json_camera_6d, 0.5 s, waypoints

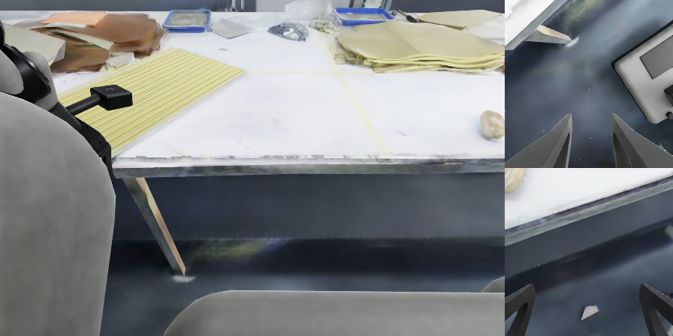R 695 25 431, 25 -1 97, 94 26 -24, 89. L -251 5 411, 9 56 83, 82 43 -38, 32. Base. Camera 413, 1 -69 -72
{"right": {"position": [0.695, 0.025, 0.431], "rotation": [0.245, -0.967, -0.070, 0.937, 0.255, -0.239], "gripper": 0.089}, "left": {"position": [-0.251, 0.005, 0.411], "rotation": [0.570, -0.710, 0.414, 0.816, 0.433, -0.381], "gripper": 0.032}, "base": [0.000, 0.000, 0.000]}

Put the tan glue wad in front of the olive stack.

{"right": {"position": [0.695, 0.025, 0.431], "rotation": [0.244, -0.967, -0.071, 0.937, 0.254, -0.241], "gripper": 0.089}, "left": {"position": [-0.251, 0.005, 0.411], "rotation": [0.569, -0.710, 0.414, 0.817, 0.433, -0.381], "gripper": 0.032}, "base": [0.023, 0.008, 0.001]}
